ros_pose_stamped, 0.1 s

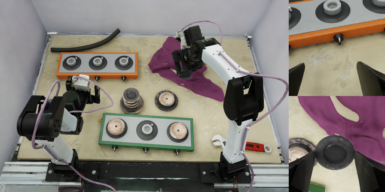R 437 -164 114, 41 14 -90, 32 -95 0, 69. L 369 278 67, 97 -14 -22, -15 -99 -7, 88. Camera -175 32 962, 49 -1 -87, 1 -100 1
right_pose: {position: {x: 0.4374, y: -0.1637, z: 0.1141}, orientation: {x: -0.962, y: -0.156, z: -0.219, w: 0.037}}
right_gripper: {position: 0.0687}
left_pose: {position: {x: 0.3687, y: 0.2778, z: 0.0672}, orientation: {x: 0.776, y: -0.081, z: 0.625, w: 0.023}}
left_gripper: {position: 0.0882}

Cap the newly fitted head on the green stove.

right_pose: {position: {x: 0.3952, y: -0.1553, z: 0.1136}, orientation: {x: -0.951, y: -0.209, z: -0.222, w: 0.048}}
right_gripper: {position: 0.0562}
left_pose: {position: {x: 0.3688, y: 0.2778, z: 0.0674}, orientation: {x: 0.776, y: -0.081, z: 0.626, w: 0.023}}
